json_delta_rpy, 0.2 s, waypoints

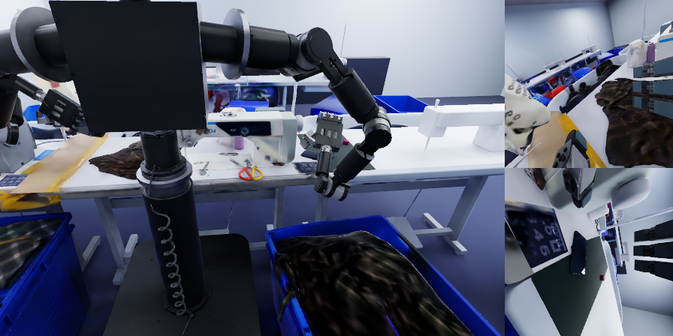R 290 -580 128, 60 3 -80, -44 84 -30, 114, tips -112 -40 144, -161 -173 131, -137 -196 130, -109 -214 123. L 422 439 198, 93 -1 -36, 0 -100 3, 114, tips -112 41 144, -161 174 130, -136 196 130, -109 215 122. Camera -812 -185 621, 87 -10 -49, -11 -99 0

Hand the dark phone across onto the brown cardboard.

{"right": {"position": {"x": -11.2, "y": -14.5, "z": -22.7}, "rotation": {"roll": -2.9, "pitch": 15.1, "yaw": 7.1}, "thumb": {"thumb_x": 0.3, "thumb_y": 0.0, "thumb_z": 0.0}, "index": {"index_x": 0.4, "index_y": 0.4, "index_z": 0.2}, "middle": {"middle_x": -0.1, "middle_y": -0.1, "middle_z": 0.0}, "ring": {"ring_x": 0.4, "ring_y": 0.5, "ring_z": 0.2}}, "left": {"position": {"x": -0.1, "y": 0.0, "z": -0.2}, "rotation": {"roll": 0.0, "pitch": -0.1, "yaw": 0.0}, "index": {"index_x": 0.3, "index_y": -0.3, "index_z": 0.2}, "middle": {"middle_x": 0.2, "middle_y": -0.3, "middle_z": 0.1}, "ring": {"ring_x": 0.2, "ring_y": -0.3, "ring_z": 0.2}}}
